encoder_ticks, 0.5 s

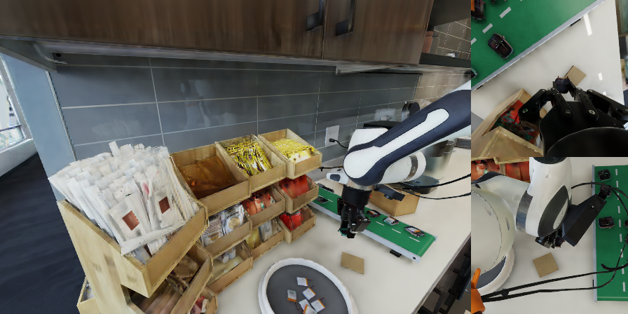R joints -19 -11 5 -149 8 138 -78, 418 -88 77, 1 7 -100, -85 53 3, 36. Camera 167 491 528, 81 -49 -32, -53 -85 -4
1836,1921,2108,356,2143,3617,1155,36

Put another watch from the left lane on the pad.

1900,1906,2082,230,2204,3733,942,0
